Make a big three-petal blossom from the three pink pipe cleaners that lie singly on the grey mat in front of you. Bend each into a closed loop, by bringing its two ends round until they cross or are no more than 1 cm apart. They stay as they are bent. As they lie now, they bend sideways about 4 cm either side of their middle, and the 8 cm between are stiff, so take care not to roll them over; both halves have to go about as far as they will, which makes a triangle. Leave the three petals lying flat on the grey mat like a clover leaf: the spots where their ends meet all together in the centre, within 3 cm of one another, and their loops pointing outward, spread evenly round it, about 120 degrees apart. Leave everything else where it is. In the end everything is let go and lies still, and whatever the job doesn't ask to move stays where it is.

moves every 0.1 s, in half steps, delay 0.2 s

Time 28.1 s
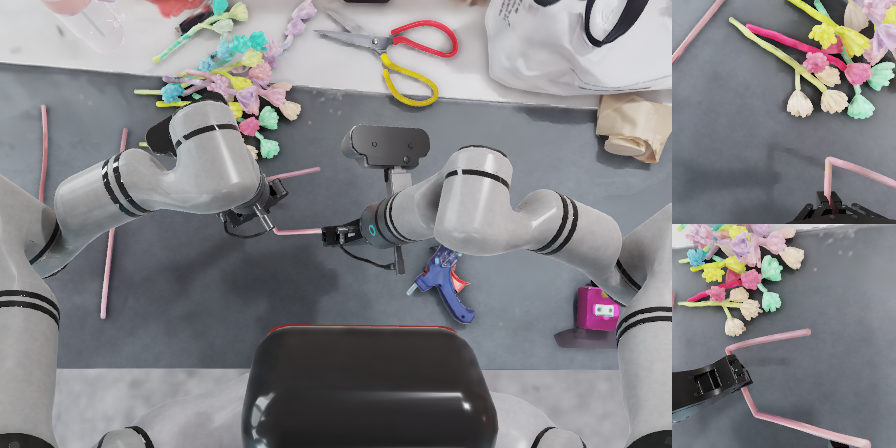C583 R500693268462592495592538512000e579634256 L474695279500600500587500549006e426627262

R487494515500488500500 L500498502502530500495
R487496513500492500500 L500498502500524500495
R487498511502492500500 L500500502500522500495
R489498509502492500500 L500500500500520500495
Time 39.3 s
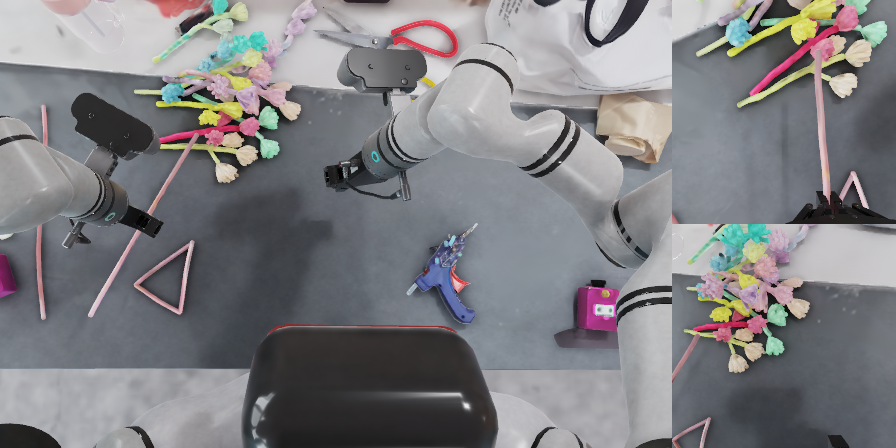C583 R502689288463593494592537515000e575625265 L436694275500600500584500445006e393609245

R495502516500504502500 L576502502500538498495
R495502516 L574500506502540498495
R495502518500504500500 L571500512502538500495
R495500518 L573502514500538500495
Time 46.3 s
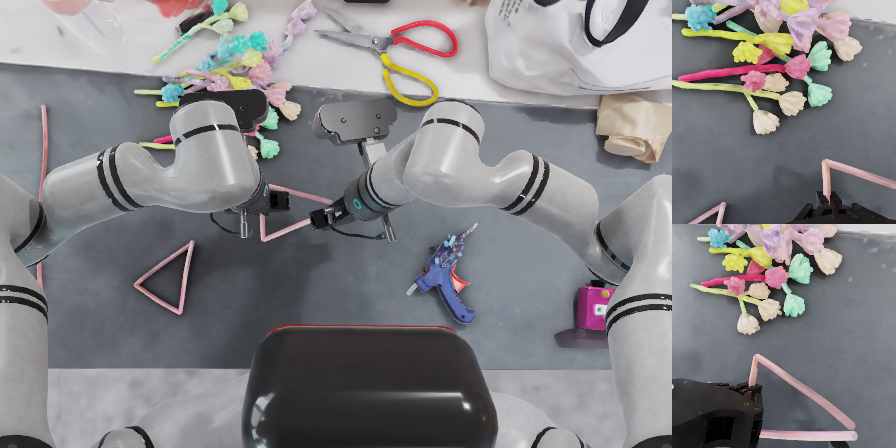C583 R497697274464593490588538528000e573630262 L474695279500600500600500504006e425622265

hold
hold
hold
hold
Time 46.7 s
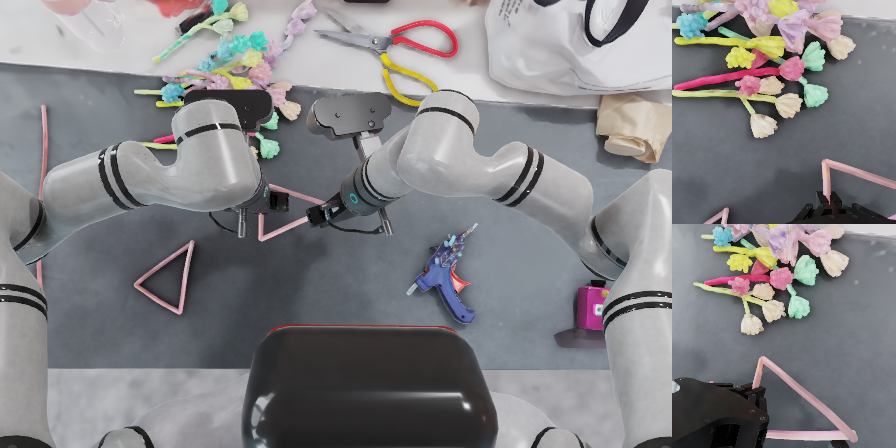C583 R496697275464593488588538529000e573629262 L473695279500600500600500500006e425622265

R519480487
R538460474
R548460475
R529482490 L477502509502516500495
R512498499 L457504516502532500495
R504502500 L443508519502532502495
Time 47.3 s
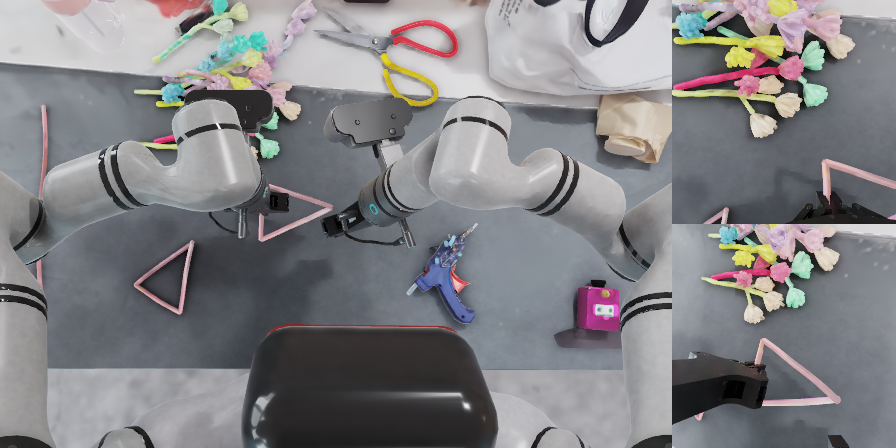C583 R501690271464592488588538530000e578628262 L473695280500600500600500496006e424621265

R504502498 L445508519502530502495
L445506517502532502495
L445506517500532502495
L445508517500530502495
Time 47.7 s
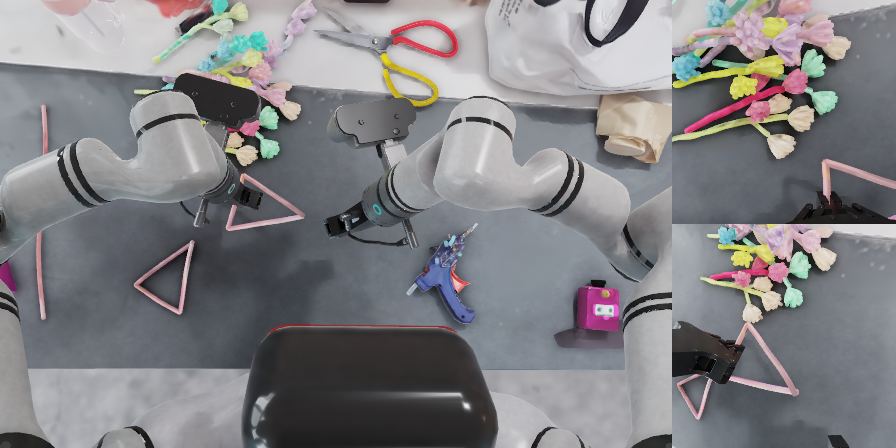C583 R502690271464592488588538529000e578628262 L463697284499600502595501470006e416618262

L445508519502530502495
L445510517502532502495
L447512517500532502495
L447516517500530502495
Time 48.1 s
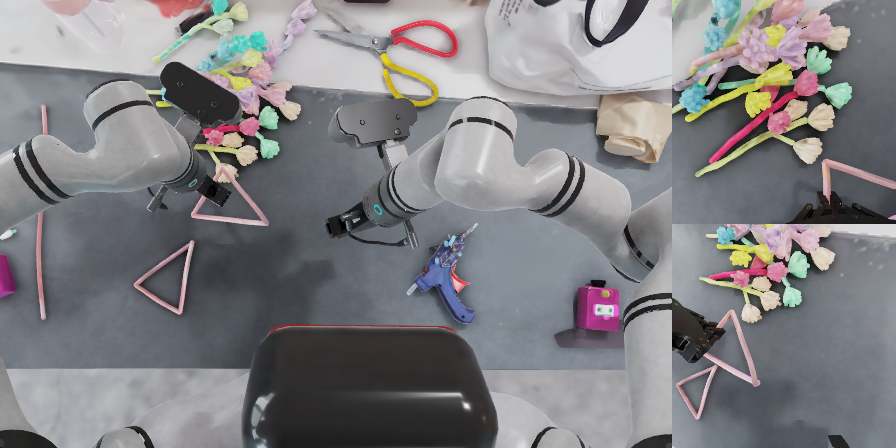C583 R502690271464592488588538529000e579628262 L451698288499600503582503443006e408615259

L447518517500530502495
L447520515500532502495
L449522515502532502495
L455522513502528502495
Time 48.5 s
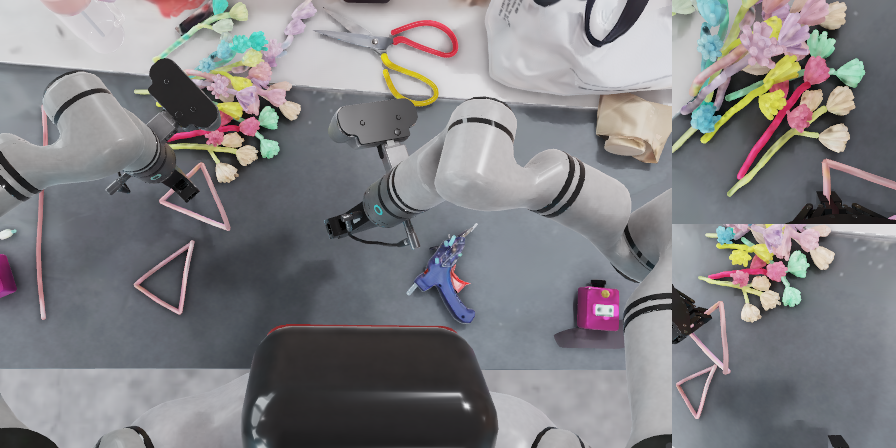C583 R502690271464592488588538529000e579628262 L440702292498600504564504423006e403613255

L461520512500522502495
L467516510500518502495
L484510503500508502495
L494514498
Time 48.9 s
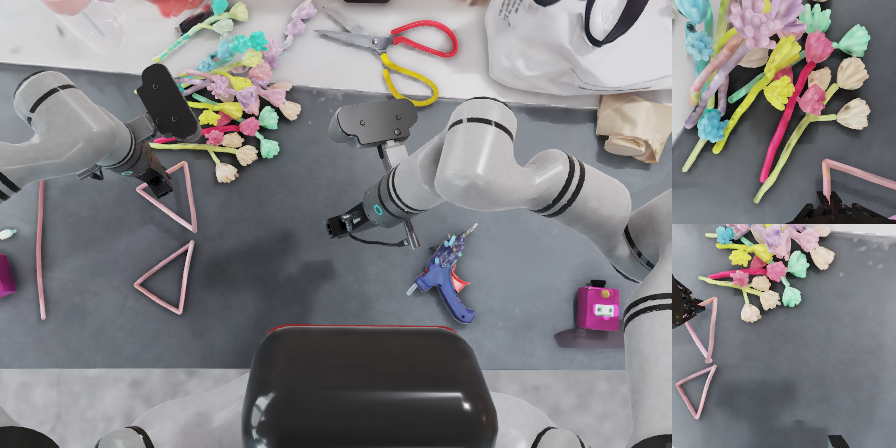C583 R502690271464593488588538529000e579628262 L433705295498600505549506413006e401613253

L500518500
L500520498
L502516498
L500512498
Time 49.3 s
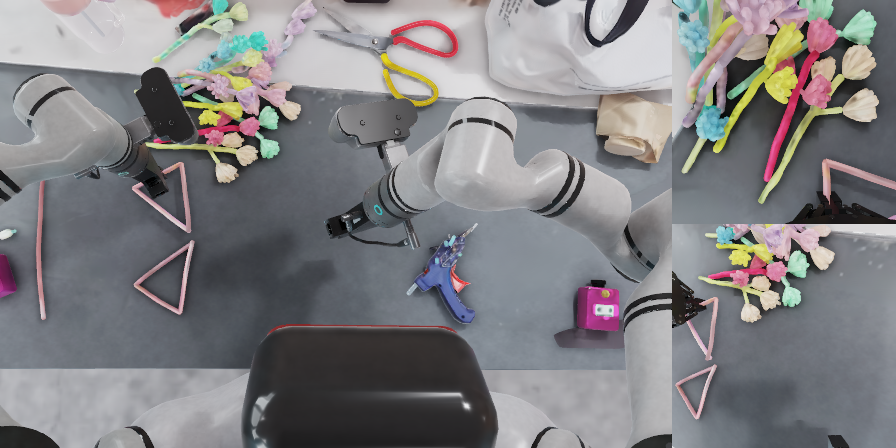C583 R502690271464593488588538529000e579628262 L432708295497600505547506412006e401614253

L500512498
L500514498
L500516496
L500512498
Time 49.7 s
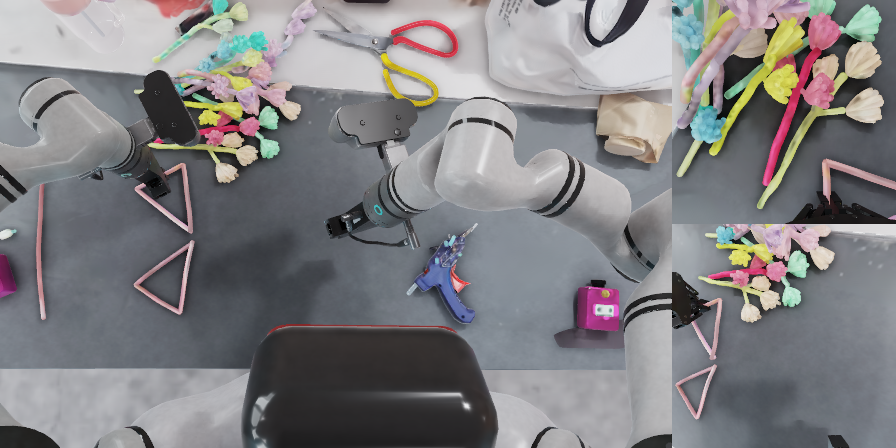C583 R502690271464593488588538529000e579628262 L432710295497600505547506412006e401615252

L500506498
hold
hold
hold
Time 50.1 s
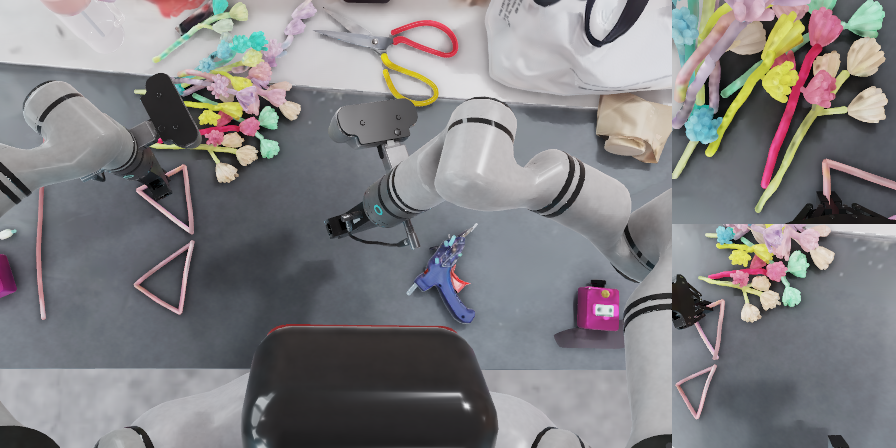C583 R502690271464593488588538529000e579628262 L432712295497600505547506412006e401616252

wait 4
L500504494
L501506490
L500502492500500500514
L500500498500500500509
L500496498500500500505
L500494498
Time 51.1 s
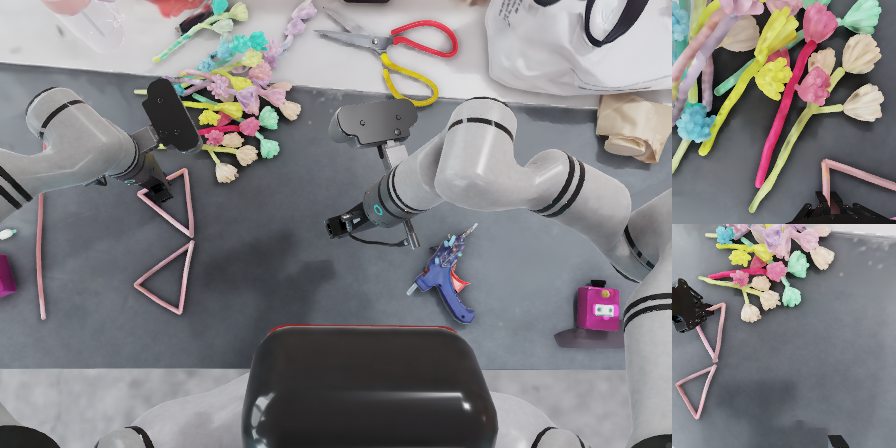C583 R502690271464593488588538529000e579628262 L432713294497600505547506412011e401616251

L498472498500500500506
L500452498500500500506
L476462499500484498500
L450482493500468498500
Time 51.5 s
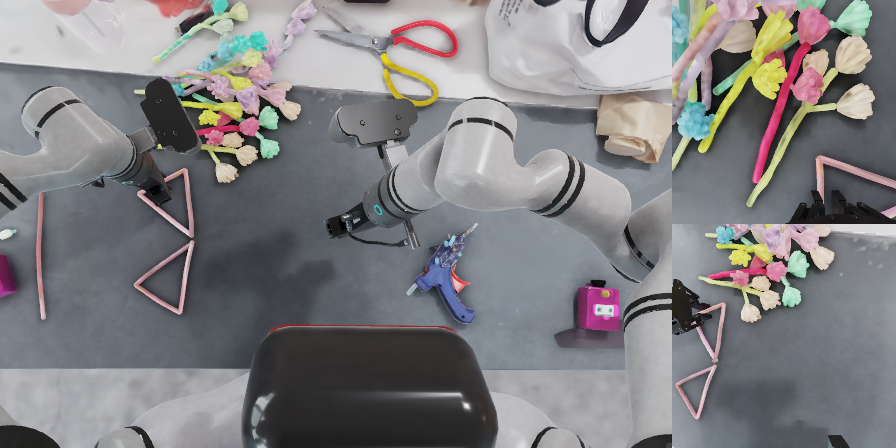C583 R502690271464593488588538529000e579628262 L432709293497600505547506412017e400615251

L435494486498462498500
L439494487500464498500
L437492488500464498500
L439492487498464498500
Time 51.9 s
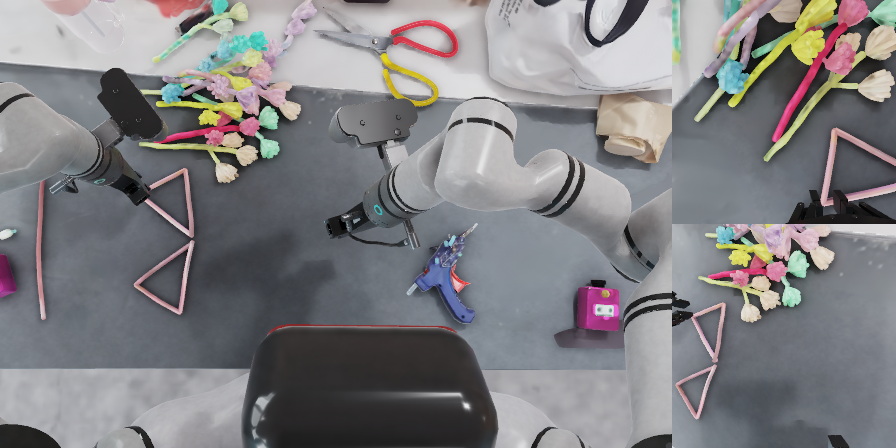C583 R502690271464593488588538529000e579628262 L423706291498600504565504424019e395612246

L439494488498462498500
L441496487500462498500
L439498487500462498500
L439500487498464498500
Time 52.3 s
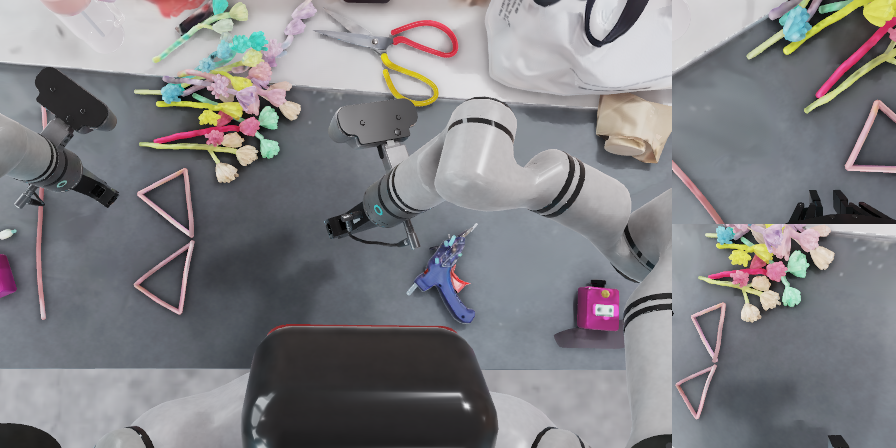C583 R502690271464593488588538529000e579628262 L411705288499600503583503444019e390610240

L441502489498462500500
L443502489500462500500
L447502489500466498500
L452502491500472498500
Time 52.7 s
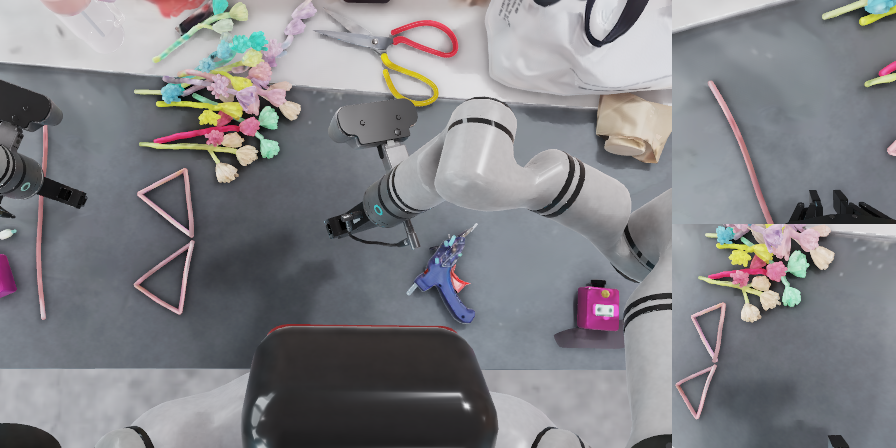C583 R502690271464593488588538529000e579628262 L398705285499600501595502469019e388609235

L464500494500478500500
L482498497500488500500
L484498499500490498500
L482500499500488498500
